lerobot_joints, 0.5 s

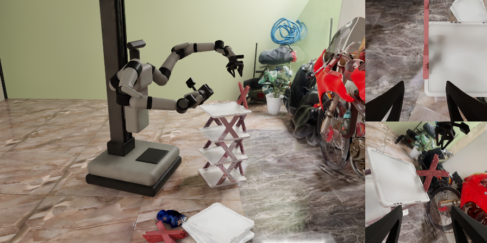R joints -38 61 -38 -105 30 -42 -45, 457 -64 666, 10 99 -11, 68 1 73, 55. L joints 29 129 54 -82 76 30 -71, 540 380 682, 40 -48 -78, -77 -63 -1, 49. Camera 908 -1721 1124, -32 88 -34, 94 34 0
{"right_j1.pos": -38.3, "right_j2.pos": 61.3, "right_j3.pos": -37.5, "right_j4.pos": -104.9, "right_j5.pos": 29.5, "right_j6.pos": -42.3, "right_j7.pos": -45.3, "right_grip.pos": 61, "left_j1.pos": 28.6, "left_j2.pos": 129.2, "left_j3.pos": 54.0, "left_j4.pos": -82.3, "left_j5.pos": 76.1, "left_j6.pos": 30.2, "left_j7.pos": -71.2, "left_grip.pos": 54}

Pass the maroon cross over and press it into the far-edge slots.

{"right_j1.pos": -38.3, "right_j2.pos": 61.3, "right_j3.pos": -37.5, "right_j4.pos": -104.9, "right_j5.pos": 29.5, "right_j6.pos": -42.3, "right_j7.pos": -45.3, "right_grip.pos": 62, "left_j1.pos": 28.5, "left_j2.pos": 129.2, "left_j3.pos": 53.8, "left_j4.pos": -82.3, "left_j5.pos": 75.8, "left_j6.pos": 30.4, "left_j7.pos": -71.6, "left_grip.pos": 56}
